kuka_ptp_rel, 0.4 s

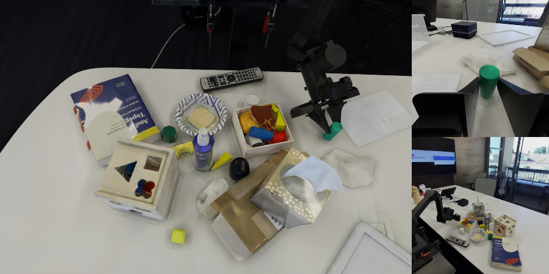R joints 28 160 70 66 5 2, 491 241 52, 85 34 -40, 38 -93 0, 24. Camera 848 -110 693, -45 0 -89, -1 100 0

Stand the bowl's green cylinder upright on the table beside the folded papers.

PTP_REL {A1 0.00, A2 1.07, A3 0.77, A4 -0.14, A5 0.39, A6 -0.18}
GRIP(0.3)
